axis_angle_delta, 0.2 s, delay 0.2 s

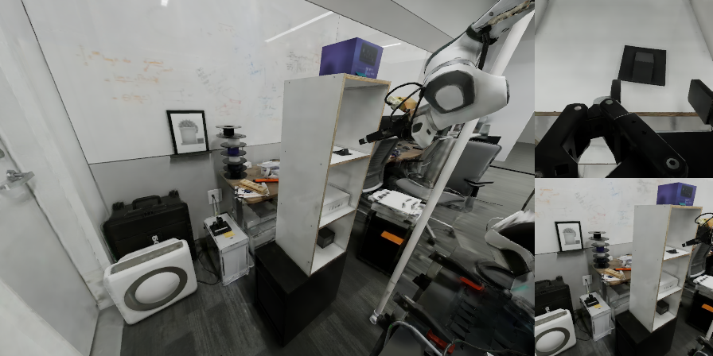R 567 -192 78, 86 5 -51, 5 -100 0, 64. Camera 169 519 216, 78 -48 -40, -52 -85 2

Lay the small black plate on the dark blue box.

position: 3.4 0.1 -2.0; rotation: -0.33 -0.64 -0.69 0.8; gripper: 5.8
